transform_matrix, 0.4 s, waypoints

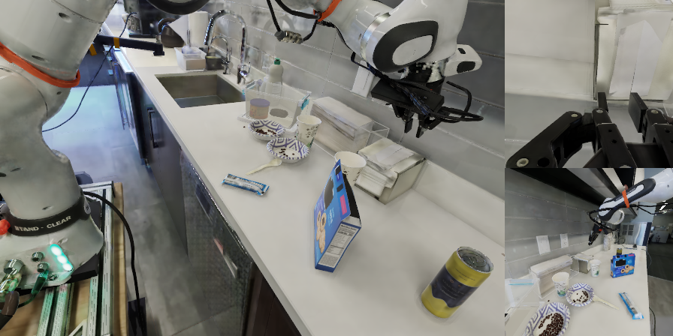R 830 -91 230, 44 8 -90, -22 97 -2, 28. Camera 182 -506 497, 36 75 -56, 92 -38 9
matrix: -0.872 -0.222 0.435 0.830 -0.210 0.975 0.076 -0.091 -0.441 -0.025 -0.897 0.230; gripper: 0.028

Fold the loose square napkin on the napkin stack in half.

matrix: -0.880 -0.233 0.414 0.811 -0.205 0.972 0.112 -0.082 -0.429 0.014 -0.903 0.225
